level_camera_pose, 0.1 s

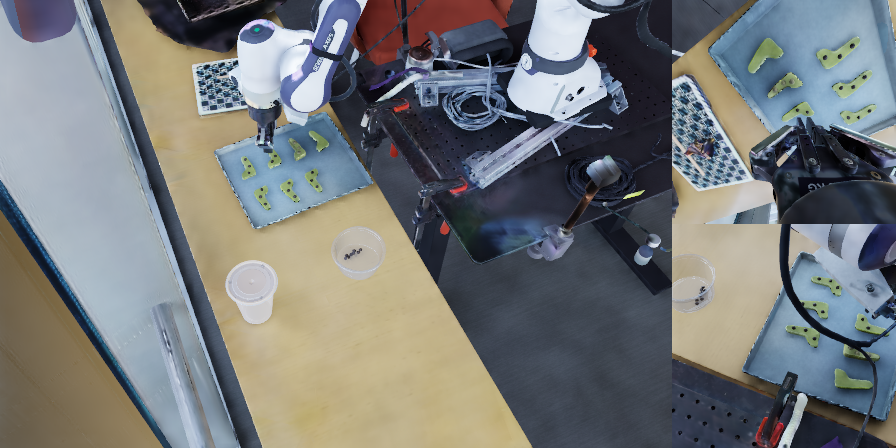R -159 1188 1067, -2 100 1, -9 1 -100, 12. Camera 1241, 0 82 58, 100 0 0
R460797517498600501491501400012

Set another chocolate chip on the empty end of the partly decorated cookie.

R473787501500600501521501402015
